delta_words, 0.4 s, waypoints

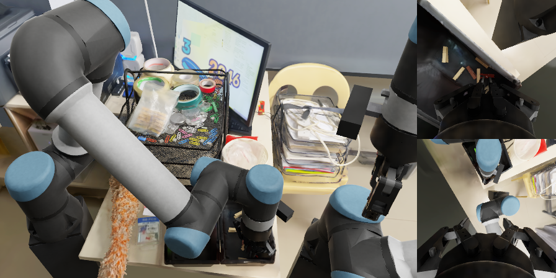R 271 384 294, 8 100 -1, 50 -3 87, 85. L 126 761 391, 1 100 0, 66 0 -76, 10. Camera 794, 1 68 73, 100 -2 0

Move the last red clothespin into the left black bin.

R right 1 tipaway 0 L left 2 up 7 ccw 2 tipleft 1
